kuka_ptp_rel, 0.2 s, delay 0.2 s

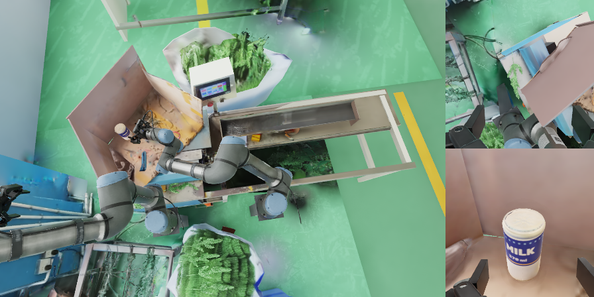R joints -27 -139 -71 2 90 0, 551 444 143, 41 78 -48, 88 -47 0, 88. L joints 9 -95 -35 -146 80 36, 124 713 555, 19 -7 -98, 87 -45 20, 87. Camera -48 -25 1447, 30 -4 -95, -14 -99 0

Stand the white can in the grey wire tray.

R: PTP_REL {A1 0.00, A2 0.01, A3 0.07, A4 -0.11, A5 -0.07, A6 0.00}
